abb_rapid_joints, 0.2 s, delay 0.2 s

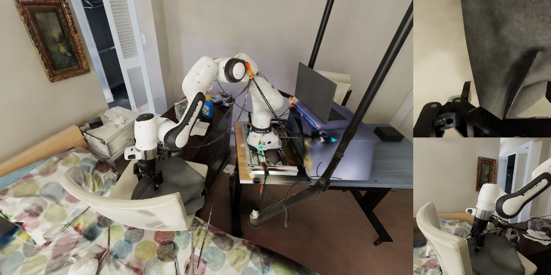R joints 20 42 21 -89 -11 141 -21, 583 478 155, 8 21 -97, -91 42 1, 84. Camera 285 1052 902, 4 -79 -62, -100 -5 0
MoveAbsJ [20.3,42.1,21.2,-89.3,-11.5,140.6,-21.1], vmax, fine, tool0;
g_MoveTo 84.0;

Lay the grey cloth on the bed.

MoveAbsJ [20.7,44.7,21.0,-87.8,-12.0,143.6,-21.9], vmax, fine, tool0;
g_MoveTo 41.3;
